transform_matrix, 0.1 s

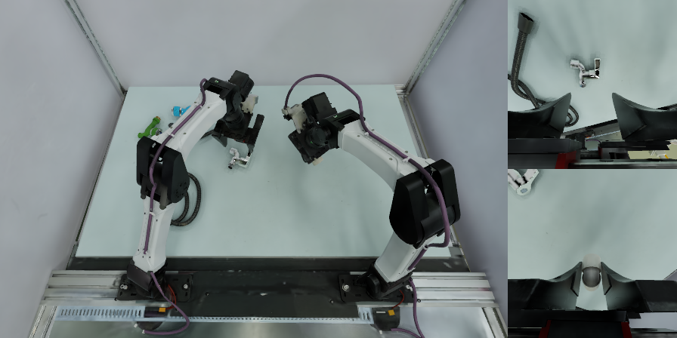R 370 -141 115, 42 19 -89, 61 -78 12, 38. L 410 81 111, 21 -14 -97, -33 -94 6, 85. Camera -124 11 853, 51 2 -86, 1 -100 -2
right matrix: 0.671 0.611 0.420 0.370 0.592 -0.782 0.194 -0.141 0.448 0.118 -0.886 0.115; gripper: 0.038
left matrix: 0.919 -0.330 0.215 0.410 -0.305 -0.942 -0.142 0.081 0.249 0.065 -0.966 0.111; gripper: 0.085

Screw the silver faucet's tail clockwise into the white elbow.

right matrix: 0.669 0.614 0.418 0.368 0.594 -0.781 0.195 -0.140 0.446 0.118 -0.887 0.115; gripper: 0.000
left matrix: 0.934 -0.321 0.161 0.405 -0.309 -0.946 -0.093 0.085 0.182 0.037 -0.983 0.088; gripper: 0.086
